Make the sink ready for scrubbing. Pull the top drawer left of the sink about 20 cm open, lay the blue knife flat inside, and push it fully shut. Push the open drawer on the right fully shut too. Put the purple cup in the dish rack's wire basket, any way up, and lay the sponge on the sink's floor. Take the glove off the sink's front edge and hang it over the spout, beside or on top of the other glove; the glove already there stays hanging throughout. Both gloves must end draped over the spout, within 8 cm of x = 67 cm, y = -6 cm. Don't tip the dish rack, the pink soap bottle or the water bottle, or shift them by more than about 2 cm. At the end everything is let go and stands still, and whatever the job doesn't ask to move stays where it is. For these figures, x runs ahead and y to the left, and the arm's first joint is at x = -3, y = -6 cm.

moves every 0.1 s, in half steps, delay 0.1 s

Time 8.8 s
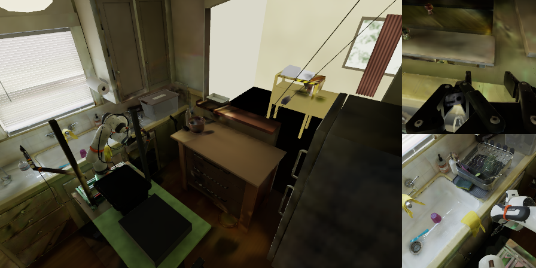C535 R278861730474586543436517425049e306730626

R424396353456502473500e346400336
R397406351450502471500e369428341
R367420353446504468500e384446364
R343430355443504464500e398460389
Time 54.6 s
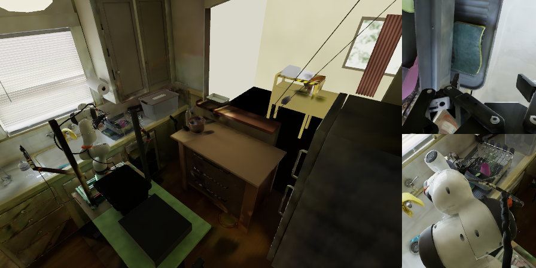C535 R206830758514595528455532417071e243722641

R480528554498460470460
R475534566495452462460
R473538572493448458460
R473538574493448454460
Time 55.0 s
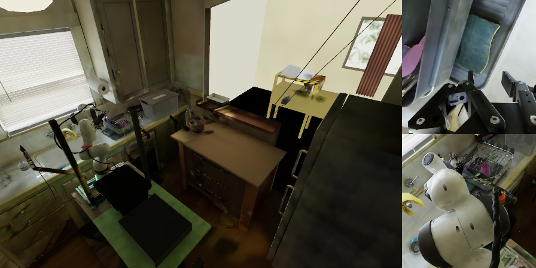C535 R204835764521592532480536409033e240726646

R471534574493448454466
R473530570493450456476
R475528568495454458485
R484534561496464466494
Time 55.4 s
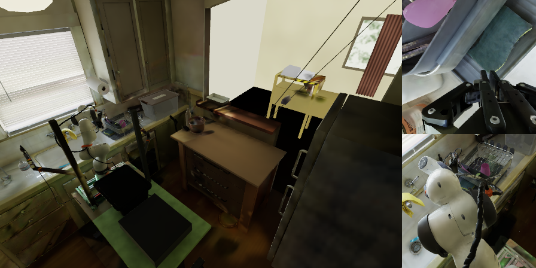C535 R201840772530588537513535407000e234734653

R492540555496474472500
R503548548497484480500
R509550541499492486500
R515546537499498490500
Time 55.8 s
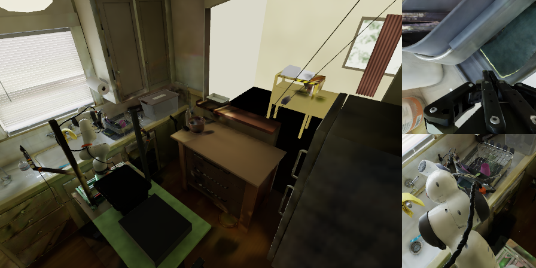C535 R201848777534586539527531409000e231740658

R514542533502500494500
R513526513500500496500
R514512493498498498500
R514500473494498500500
